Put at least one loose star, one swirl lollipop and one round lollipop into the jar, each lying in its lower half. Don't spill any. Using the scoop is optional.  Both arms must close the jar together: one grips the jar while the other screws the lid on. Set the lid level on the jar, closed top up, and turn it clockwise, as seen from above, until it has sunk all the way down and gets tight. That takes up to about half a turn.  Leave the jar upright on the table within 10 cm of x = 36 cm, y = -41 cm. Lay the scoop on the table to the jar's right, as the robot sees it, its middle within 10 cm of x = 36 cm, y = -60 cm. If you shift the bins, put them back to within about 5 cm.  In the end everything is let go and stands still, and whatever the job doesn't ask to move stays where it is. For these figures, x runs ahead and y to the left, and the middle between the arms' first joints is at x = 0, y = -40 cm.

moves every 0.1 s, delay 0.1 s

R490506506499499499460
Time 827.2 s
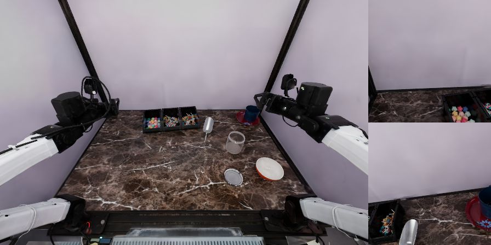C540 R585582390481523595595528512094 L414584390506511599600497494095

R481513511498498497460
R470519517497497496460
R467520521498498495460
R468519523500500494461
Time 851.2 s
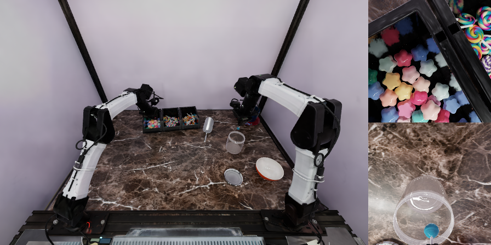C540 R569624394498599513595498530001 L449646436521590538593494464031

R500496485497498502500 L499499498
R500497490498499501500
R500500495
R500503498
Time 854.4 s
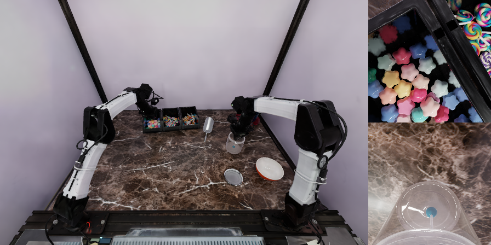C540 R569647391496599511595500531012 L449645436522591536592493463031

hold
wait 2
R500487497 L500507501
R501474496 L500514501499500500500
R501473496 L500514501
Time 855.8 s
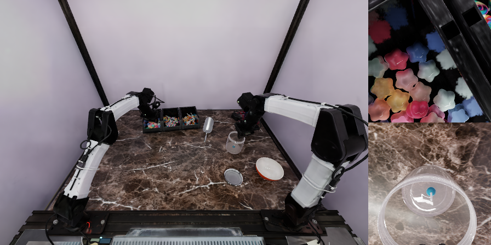C540 R571638386493598520595500531012 L450654437521592534593492463031

R498484505514499505500 L498512497497500501500
R497484507512499504540 L498510497497500501500
R497485509509499503540 L498511497497500501500
R498488507507499502540 L498510497497500501500
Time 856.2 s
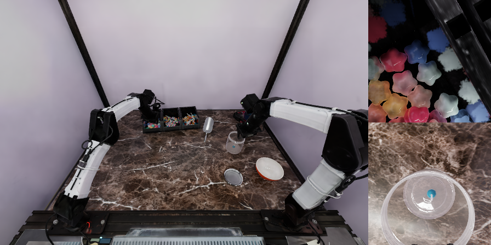C540 R571637385491596528595500531037 L450656437521592533593492463030

R498489505505499501540 L498508496
R499489504505499501538 L498503496
R499489503504500501521 L498502496
R499491502503500501500 L498502496
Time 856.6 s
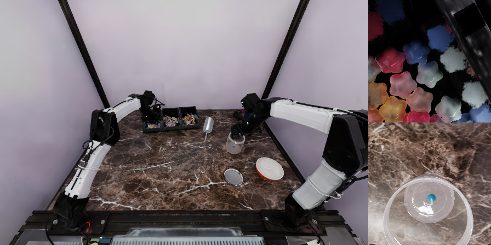C540 R570636386490595531595500532091 L450658437520592532593492463030

R499495501 L498502496
L498502496
L498502496
L498502496
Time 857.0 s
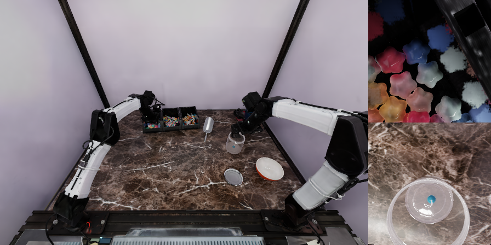C540 R570634387489594533595500532093 L450658437520593532593492463030

L498502496
L498502497
L498502497
L499502497
L499502497
L499502497
L498502497
L498502498
L499502498
L499501498
L499501498
L499501498
L499501498
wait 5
R498511505 L499501499499499500495
R496522510 L499501499499500500495
R495532512 L500501499500500500494
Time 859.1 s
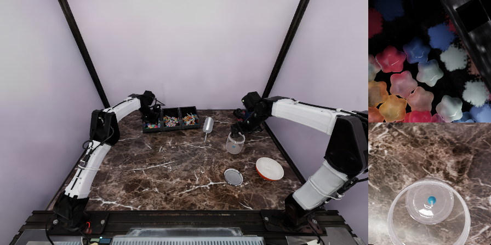C540 R570635388489594532595500532093 L449658437520593532593492463026

R495537511 L501500499500500500494
R497538505 L501501499500500500495
R499538502 L501501499500500500494
R500527501 L501495501501500500494
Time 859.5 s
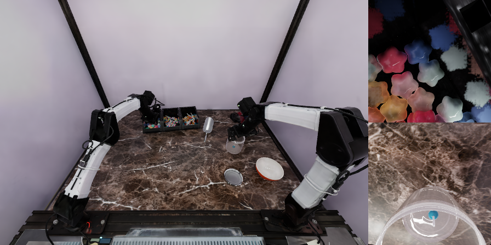C540 R569644390489594531595500532093 L449658437521593532593492463021

R500517501 L501490504502500500494
R500509500 L501479506505499499494
R501507498 L501468508507499498495
R502508496500500500495 L501455510510499497495
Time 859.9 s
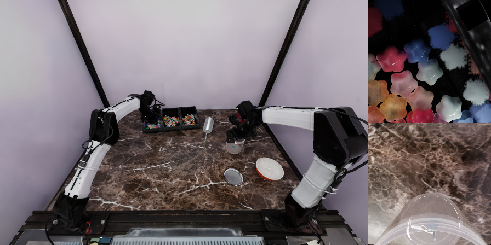C540 R568647391489594533595500532093 L449658437521593531593492463020

R502509495500500500495 L501442512513499496507
R502507495499500500494 L501428512516499495500
R501502498500500500494 L502418513519499494500
R500498501501500500494 L502429515517499495500
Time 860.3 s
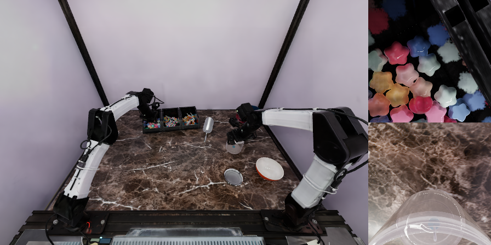C540 R569650390489594532595500532087 L449652435521592532593492463020

R500498501501500500494 L503438515516499495500
R501498500501500500495 L503444515515499495500
R500498500501500500495 L503440514516499495500
R500483500500500500507 L503440515517499495500
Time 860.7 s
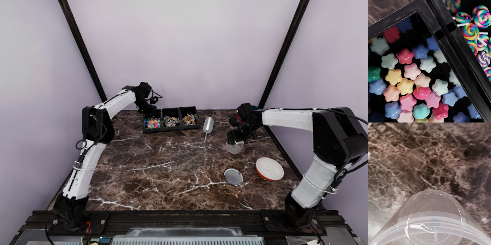C540 R568650390489594532595500532085 L448643435522591536593492463020

R500468499 L504441516517499495500
R488460497500497500500 L504448517516499495500
R475453496502494501500 L504457517514499495500
R472460494502494501500 L504462517513499495500
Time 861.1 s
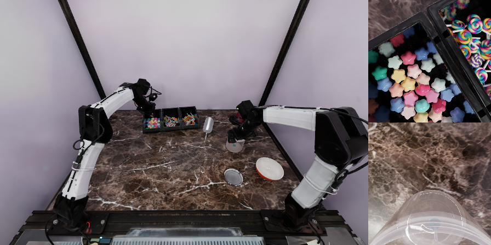C540 R567645390489594532594500534085 L448637435523589539593493463020

R467475488500493500500 L504463517513499496500
R465486487499493500500 L504463516513500496500
R460490488499492500500 L504467514512500496500
R470491494500494500500 L503476510509500497500
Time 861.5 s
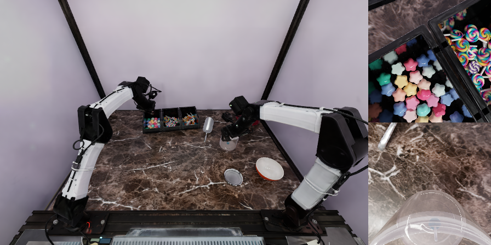C540 R556639386484594531590501543085 L449633437524587544593493463020

R470493496500495499500 L502489506505500498500
R468497496499495499500 L501502503
R459498493499493498500 L500511500
R468498496500494498500 L500513498496500501500
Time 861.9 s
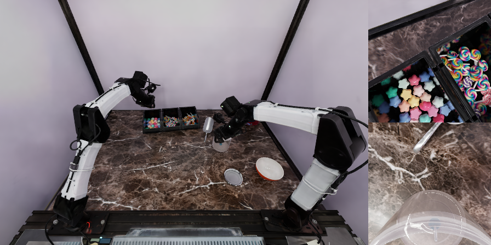C540 R545637383481594529586502551085 L449625440527581552592494462020

R470497496500495498500 L500513498496500501500
R470497497500495498500 L500513498497500501500
R462496496501493498500 L500513498496500501500
R468497496501494499500 L500513498496500501500
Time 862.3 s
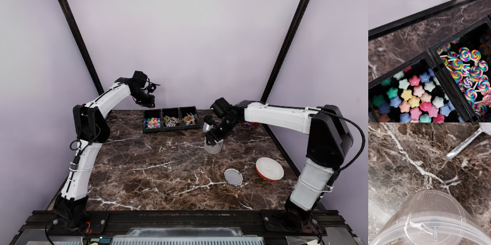C540 R534637380478594527581502559085 L449625440527581552592494462020

R469498496500495498500 L500513498496500501500
R469498497500495498500 L500510498
R460497497501493498500 L500505499
R468498495501494498500
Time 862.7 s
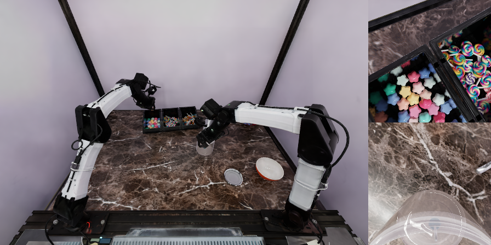C540 R523637377475594525575502566085 L449629439525584549592494462020

R470499494500494498500 L501496501
R469498495500494498500 L501496501
R461497495501492498500 L501498501
R468499495501494498500 L501501500
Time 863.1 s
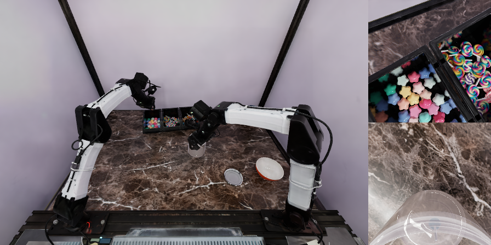C540 R512637374473593523569502572085 L449627439526583549592494462020

R469500493500493498500 L500502499
R469500493500493497500 L500502499
R461498494500491498500 L500502499
R469500494500492498500 L500502499
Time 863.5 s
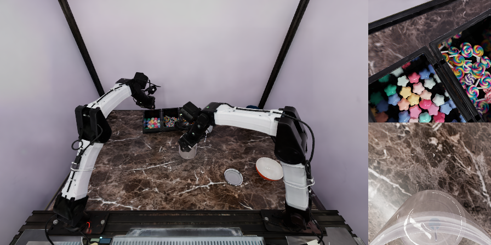C540 R501637372471593521564502577085 L449627439526583550592494462020

R470502491500491497500 L500502499
R470503490500491497500 L500502499
R464502491500490498500 L500502499
R466511490500490498500 L500502499
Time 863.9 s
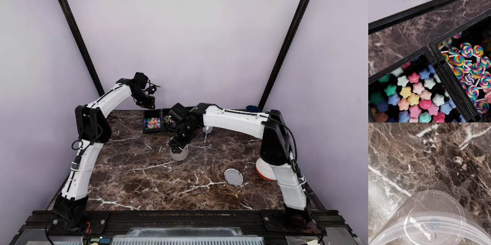C540 R488637369469593520556501583085 L449627439526583549592494463020

R473521490499491497500 L500502499
R486526494499494497500
R493527498499496497500
R496523500500497499500 L501497501
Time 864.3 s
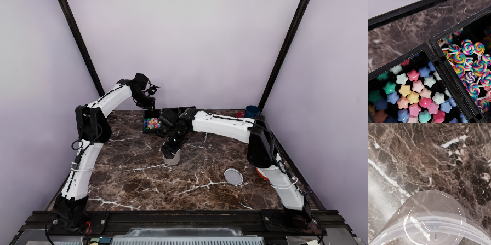C540 R482643366470594517552501586085 L449629439525584548593494463020

R497526501 L501497501
R498523500 L501497501
R497515501 L501497501
R496507502 L501497501
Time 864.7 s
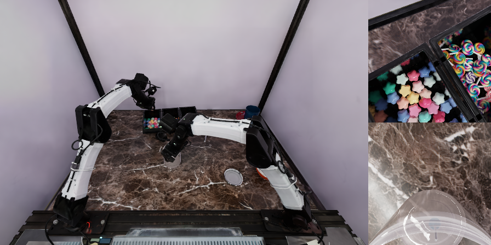C540 R482648366471594517551501586085 L449629439525584549593494463020

R497506501 L500497501
R499507500500498499514 L500498500
R499508499500498499509 L500497500
R500508499500498499507 L500498500
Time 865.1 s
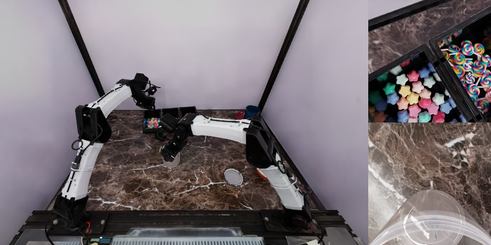C540 R481648367469593518551500586090 L449629439526584549593493463020

R501508499 L500498500
R501506499 L500498500
R500504499 L500498500
R500501500 L500498500
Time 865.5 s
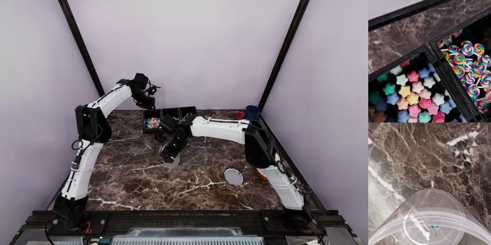C540 R481650367470594517549500587093 L449629439526584549593493463020

L500498500
R502483499 L500498500
R503468498 L500498500
R503468498 L500498500
R502457499
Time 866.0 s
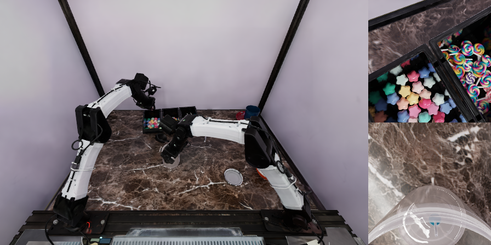C540 R482649366471594516549500587093 L449629439526583549593493463020

R504457497
R506456496
R506458496
R506468496 L500498500
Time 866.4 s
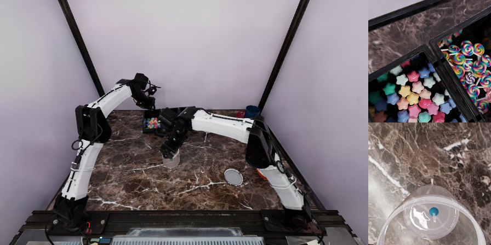C540 R481640366470594517549500587093 L449629439526583549593493463020

R506472496
R506475496
R505476497
R504478497
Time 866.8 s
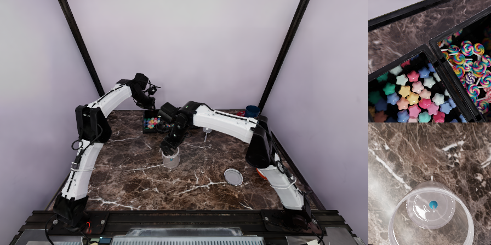C540 R482634366470594517549500587093 L449629439526583549593493463020

R504479497
R503480498
R503482498
R503487498
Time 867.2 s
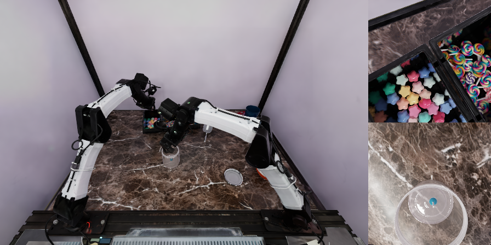C540 R483630366469594517549500587093 L449628439526583549593493463020

R503491497
R503493497
R502493498
R501493498
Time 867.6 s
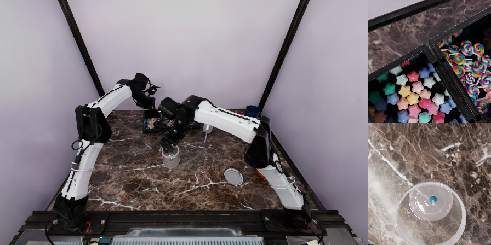C540 R483629366470594517549500587093 L449628439526583549593493463020

R501492499
R501493499
R501494500
R501497500
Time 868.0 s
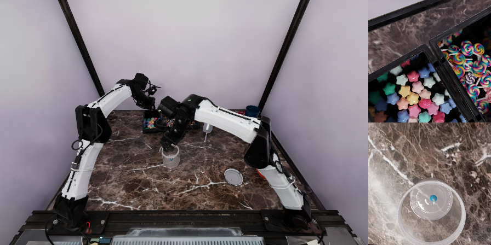C540 R483628365470594517549500587093 L449628439526583549593493463020

R500498500
hold
hold
hold
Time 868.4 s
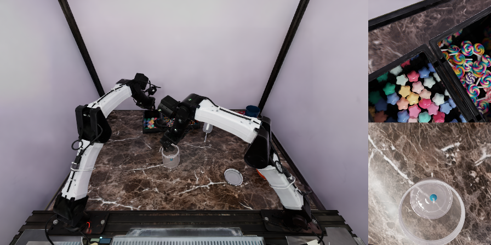C540 R483627365470594517549500587093 L449628439526583549593493463020

R508499505500506500495
R516499511500511500495
R529499519501519500494
R539495527502525501494
R532485527504522503494
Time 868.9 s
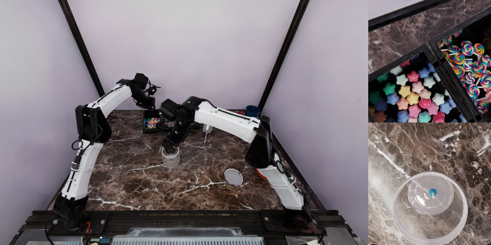C540 R487631365475596515555501584087 L449628439526583549593493463020

R532478532507524505494 L506495487498499501500
R533480532507526505494 L511490474495499502500
R529488523505521503494 L509491475495498502500
R529490523505521502494 L513497465492498504500
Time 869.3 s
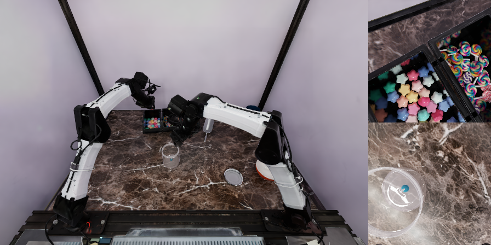C540 R496629372477595522571500571079 L450625437526583549593493463020

R528491525505521502494 L515506459489497505500
R532493526505522502494 L515513452485496506500
R534495528505523502494 L515516448484496507500
R534495528505524502494 L515516447485495507500
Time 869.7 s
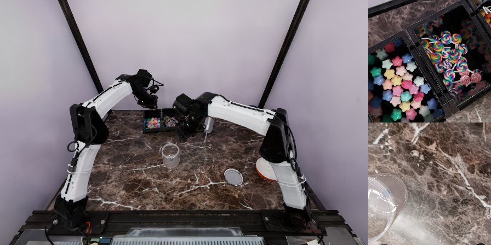C540 R502630377482595526581500558071 L456621427525586545593492464020

R533495528506524502494 L513517446485495507500
R531498528506524502494 L512516447485495507500
R532500527506523501494 L511516449486495507500
R532501528506524501494 L511517449485494508500
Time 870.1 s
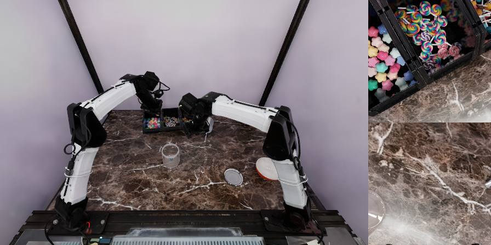C540 R511632384488594531592499539062 L464620412522591536594491466020

R525498522505518501494 L504518461488495508500
R526499522505518501494 L505517461488495508500
R527501522505519500494 L504517458488495508500
R531505525505522500494 L507516451486495509500
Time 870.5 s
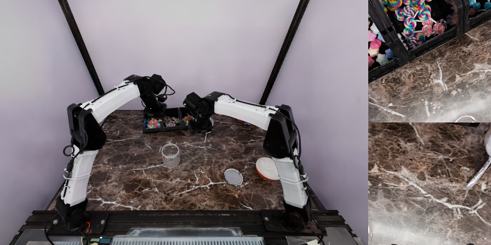C540 R515633389491594533596499526055 L468621403519594530595490469020

R526504519504517499494 L505515460488496508500
R527508521504518499494 L505515459488496508500
R528511521503519498494 L504515458488495508500
R531515524503522498494 L506514452487495509500
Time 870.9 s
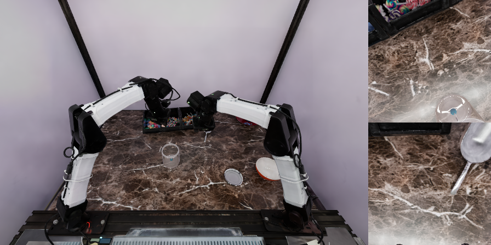C540 R521633395496593537599501510046 L473622391516596522596490473020

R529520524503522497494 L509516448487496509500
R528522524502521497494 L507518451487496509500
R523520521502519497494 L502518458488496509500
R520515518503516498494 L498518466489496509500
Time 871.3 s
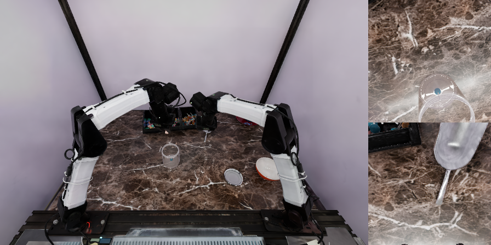C540 R526638399502593536600500495039 L478623380513598515596491474020

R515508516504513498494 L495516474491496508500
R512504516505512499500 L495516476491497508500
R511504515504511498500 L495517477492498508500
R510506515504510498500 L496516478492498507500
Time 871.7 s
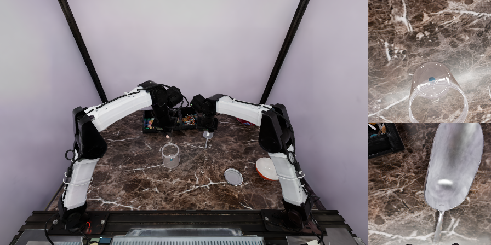C540 R528641401506593536599500486032 L480624375511599512597492478020

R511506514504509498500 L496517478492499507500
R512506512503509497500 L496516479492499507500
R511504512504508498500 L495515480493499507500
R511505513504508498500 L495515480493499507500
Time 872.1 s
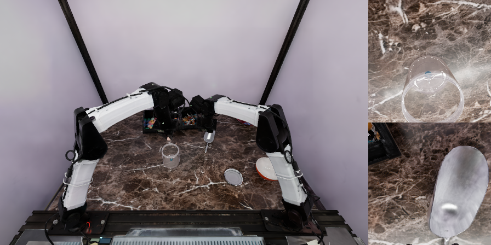C540 R528643403507593536598500481032 L481625372510599509597492479020

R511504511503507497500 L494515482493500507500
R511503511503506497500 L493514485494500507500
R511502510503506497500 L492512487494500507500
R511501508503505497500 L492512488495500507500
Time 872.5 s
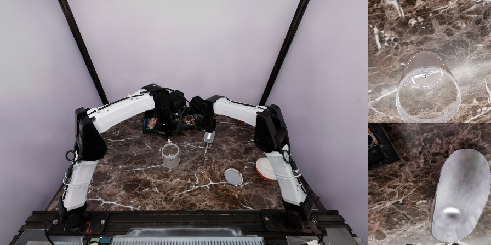C540 R528644404508593536598500478032 L482626370510599508598492479020

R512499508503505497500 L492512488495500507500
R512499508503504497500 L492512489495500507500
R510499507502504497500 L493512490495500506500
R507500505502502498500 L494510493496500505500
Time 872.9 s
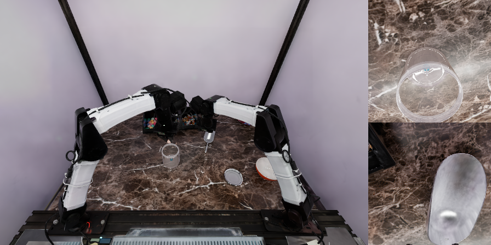C540 R530644405510592537597499475032 L481626368507600505598494480020

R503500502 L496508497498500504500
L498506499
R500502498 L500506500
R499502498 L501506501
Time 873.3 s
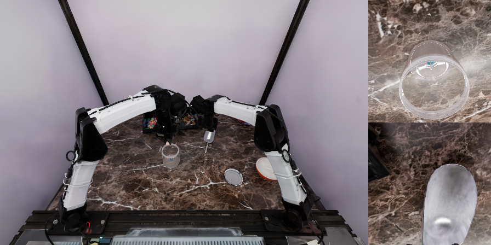C540 R531644406512592538597498474032 L480627367505600504598496480020

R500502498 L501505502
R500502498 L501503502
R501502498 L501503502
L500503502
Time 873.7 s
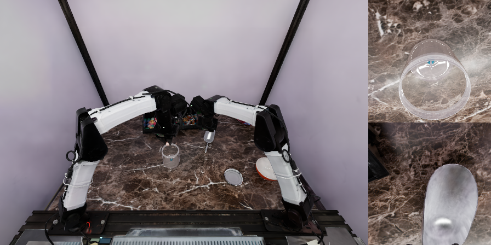C540 R531644406512592538597498474032 L480628366505600503598496480020

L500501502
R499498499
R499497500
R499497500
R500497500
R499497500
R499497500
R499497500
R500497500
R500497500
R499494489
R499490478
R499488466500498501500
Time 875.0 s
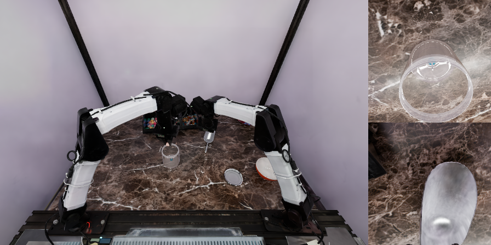C540 R532645405513592537597497474032 L480629367504600503598497480020

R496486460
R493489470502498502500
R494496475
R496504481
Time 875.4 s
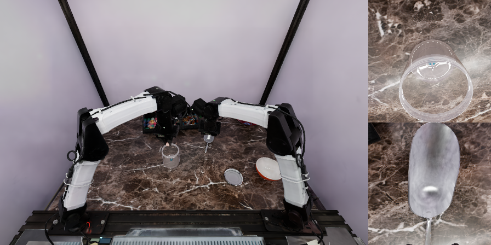C540 R532641394511592538597498477032 L480629367504600503598497480020

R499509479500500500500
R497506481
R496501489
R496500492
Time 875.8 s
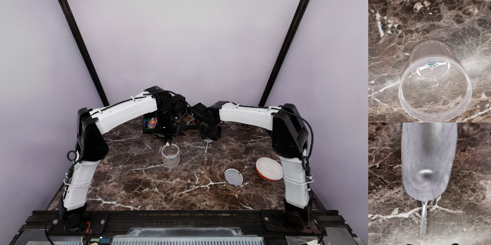C540 R532643388511592536598497479032 L480628367504600503598497480020

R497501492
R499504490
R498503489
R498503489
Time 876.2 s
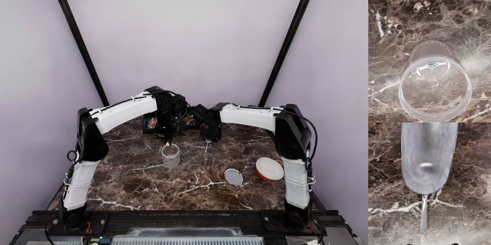C540 R532644386510592537598498479032 L480628367504600503598497480020

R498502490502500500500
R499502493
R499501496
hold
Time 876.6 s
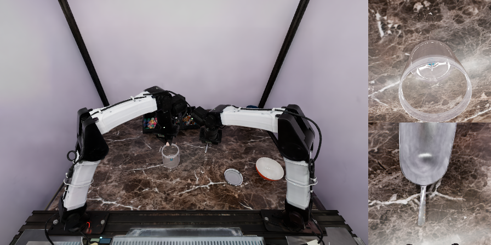C540 R532644383510592537598498479032 L480628367504600503598497480020

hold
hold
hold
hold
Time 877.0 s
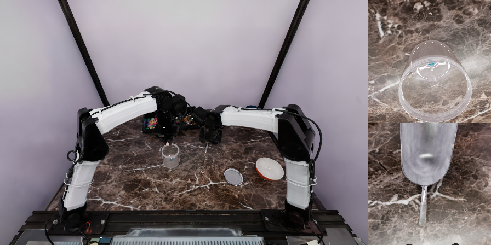C540 R531644383509592537598498479032 L480628367504600503598497480020

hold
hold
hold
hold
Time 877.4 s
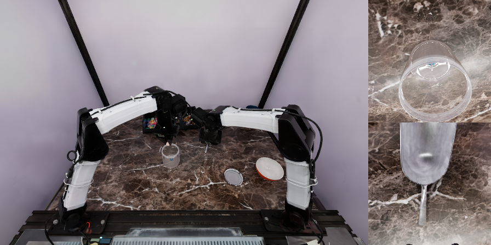C540 R531644383510592538598498479032 L480628367504600503598497480020

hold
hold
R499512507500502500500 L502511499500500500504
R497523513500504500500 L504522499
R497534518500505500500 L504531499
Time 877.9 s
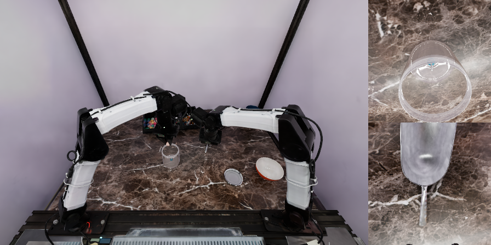C540 R531644384510591539598499478032 L480629367504600503598497480020

R499546521499506499500 L504534499
R500547518498505498500 L506529500
R503541515498504498500 L507525501502500497500
R503534511499503499500 L506524501502500497500
